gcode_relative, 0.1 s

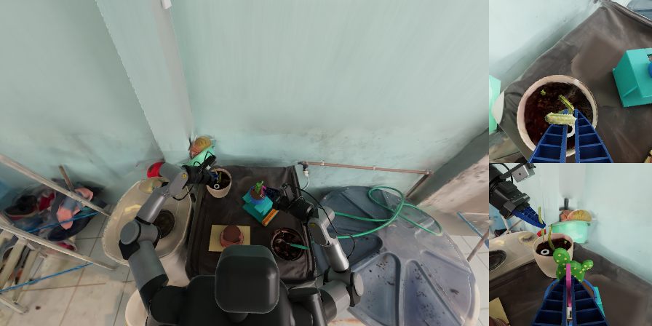R 485 -120 264, 65 74 -18, 76 -65 2, 4. L 593 137 232, 51 -54 -67, -73 -68 -2, 8. Camera -51 -15 1063, 67 0 -75, 2 -100 1

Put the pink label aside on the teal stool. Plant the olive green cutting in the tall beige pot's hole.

T1 G91 G1 X0.0 Y0.0 Z0.0 A0.0 B0.0 C0.0 S0.0
T2 G91 G1 X1.5 Y2.0 Z-3.6 A-0.1 B-0.3 C0.5 S0.0
